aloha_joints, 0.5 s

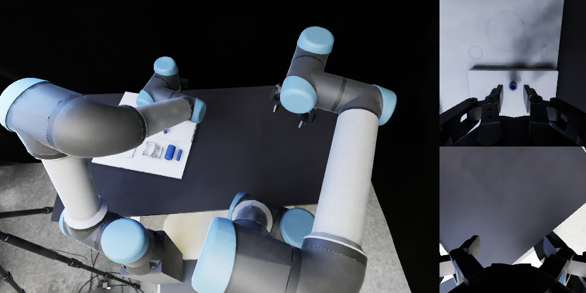R joints -205 -118 116 -88 -90 19, 323 -254 313, 0 0 -100, -69 -73 0, 85. L joints -207 -72 114 -132 -90 -13, 526 130 67, 0 0 -100, -25 -97 0, 29. Camera -166 -8 1007, 49 -3 -87, -6 -100 0
[-3.617, -1.264, 1.991, -2.301, -1.571, -0.220, 0.34, -3.577, -2.053, 2.021, -1.539, -1.576, 0.323, 1.00]

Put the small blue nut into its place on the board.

[-3.616, -1.225, 2.005, -2.356, -1.572, -0.219, 0.33, -3.577, -2.053, 2.021, -1.539, -1.576, 0.323, 1.00]
